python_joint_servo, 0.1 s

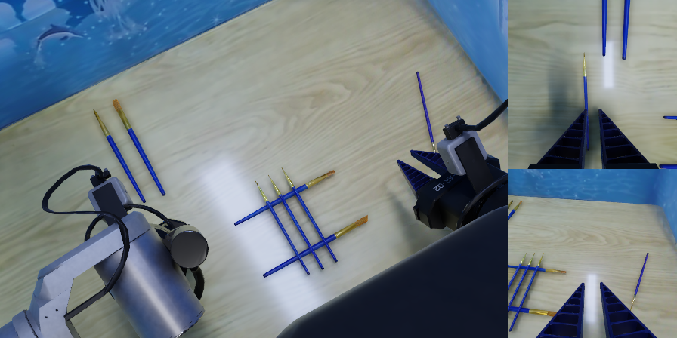R joints 43 -31 3 -138 -19 29 -84, 267 -279 111, 81 12 -57, 14 -99 -1, 23. L joints -55 41 -72 -111 36 80 2, 341 87 43, 33 -1 -94, 5 -100 3, 17. Camera 149 30 874, 26 -14 -95, -48 -88 0
right.servo_j([0.750, -0.548, 0.057, -2.414, -0.334, 0.498, -1.462])
right.gripper.move(0.023)
left.servo_j([-0.954, 0.717, -1.259, -1.931, 0.632, 1.403, 0.029])
left.gripper.move(0.017)

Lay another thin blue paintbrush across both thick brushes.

right.gripper.move(0.022)
left.servo_j([-0.949, 0.715, -1.263, -1.921, 0.615, 1.409, 0.026])
left.gripper.move(0.018)
